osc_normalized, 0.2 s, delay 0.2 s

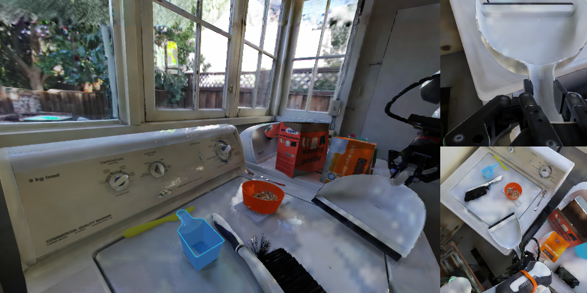R 411 -33 142, 16 70 -70, 99 -12 10, 28. Camera 339 680 339, 78 -57 -27, -58 -81 7

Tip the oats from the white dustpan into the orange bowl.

[-0.002, -0.005, -0.033, 0.004, 0.011, 0.003, 0.99]
